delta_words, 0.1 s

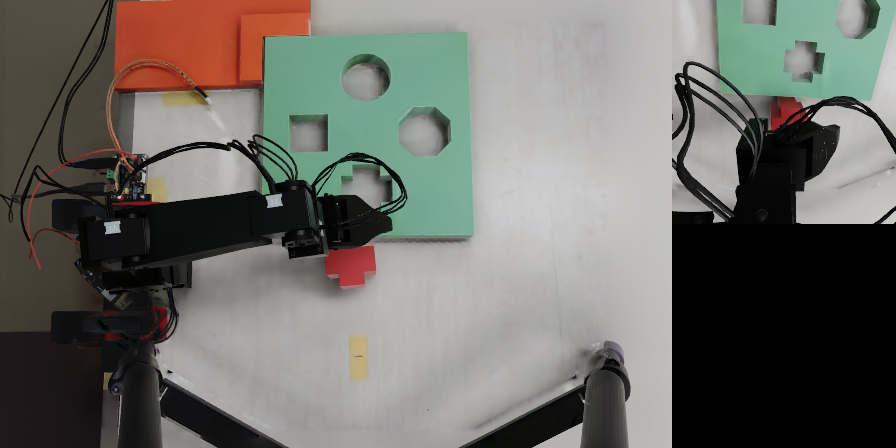R -29 456 63, 9 100 2, 99 -10 8, 50. Camera 542, -6 99 15, 100 6 0

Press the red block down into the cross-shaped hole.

R down 1 near 1 tipaway 0 open 1
